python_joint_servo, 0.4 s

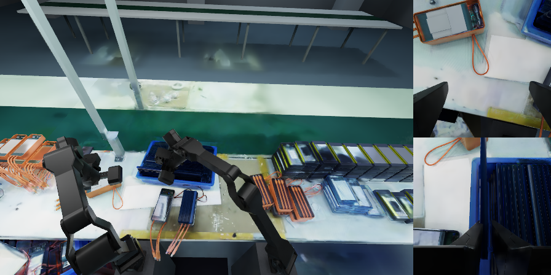R joints 49 136 128 -51 -22 -29, 329 209 124, 3 61 -79, 100 -9 -2, 6. L joints 37 77 78 -80 5 22, 210 407 197, 21 5 -98, 25 -97 1, 85. Camera -102 30 815, 68 -2 -73, 1 -100 3
right.servo_j([0.859, 2.371, 2.231, -0.886, -0.377, -0.509])
right.gripper.move(0.006)
left.servo_j([0.642, 1.337, 1.357, -1.389, 0.094, 0.379])
left.gripper.move(0.085)

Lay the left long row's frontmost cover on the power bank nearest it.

right.servo_j([0.866, 2.002, 1.594, -0.357, -0.439, 0.020])
right.gripper.move(0.000)
left.servo_j([0.591, 1.333, 1.358, -1.400, 0.092, 0.337])
left.gripper.move(0.086)
